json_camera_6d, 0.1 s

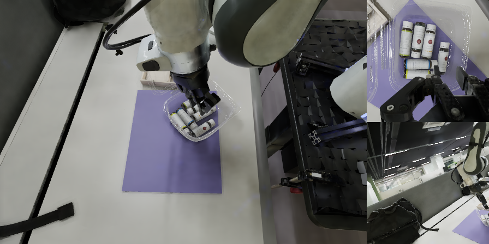R 39 -40 520, 19 47 86, 64 61 -47, 33. Camera 566, 0 -45 -89
{"arm": {"position": [0.039, -0.040, 0.520], "rotation": [0.741, -0.646, 0.184, 0.644, 0.606, -0.468], "gripper": 0.033}}

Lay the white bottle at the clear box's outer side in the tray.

{"arm": {"position": [0.051, -0.037, 0.526], "rotation": [0.774, -0.587, 0.236, 0.620, 0.630, -0.468], "gripper": 0.032}}
